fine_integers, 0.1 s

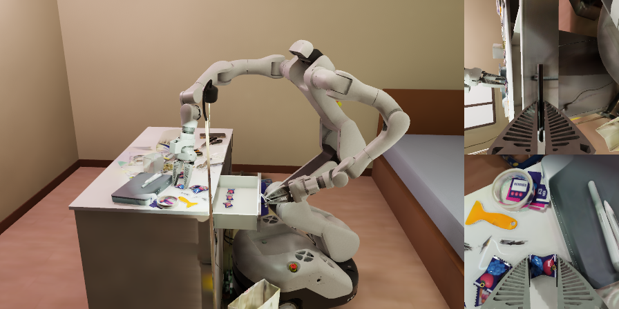R 614 -7 125, 22 17 -96, 60 -80 0, 53. L 250 159 62, 84 -39 -37, -34 16 -93, 9. Camera 985 1683 896, -33 -88 -34, -94 35 0
61433,-678,12494,-28703,-9559,-4071,5289,25045,15894,6190,-11831,18500,-12484,931

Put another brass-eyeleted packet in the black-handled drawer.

61312,-649,12596,-28724,-9586,-4030,4743,25067,15886,6189,-11828,18506,-12500,559
